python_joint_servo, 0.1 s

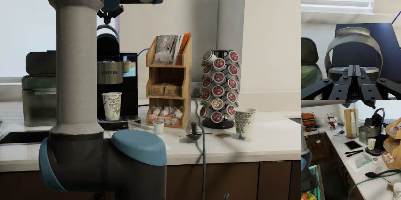R joints -190 -82 81 -140 -78 -9, 726 66 463, 78 8 -62, 10 -100 0, 1. Camera -649 60 383, 97 -13 -19, -13 -99 0
arm.servo_j([-3.310, -1.425, 1.412, -2.445, -1.360, -0.163])
arm.gripper.move(0.001)

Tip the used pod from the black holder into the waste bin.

arm.servo_j([-3.360, -1.592, 1.798, -2.720, -1.312, -0.184])
arm.gripper.move(0.040)
